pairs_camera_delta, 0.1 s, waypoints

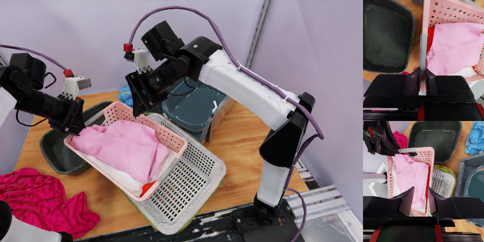R -120 -36 573, -74 34 58, 45 -40 80, 40. L -293 31 589, 44 28 85, 83 22 -51, 10. Camera 717, 0 -65 -76

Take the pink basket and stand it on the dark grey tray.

R: position x=+18 y=+17 z=+20 rotation rx=-1.1 ry=+7.9 rz=-4.7 grip=+1 | L: position x=+7 y=-14 z=-7 rotation rx=+3.2 ry=+2.4 rz=-1.8 grip=-10
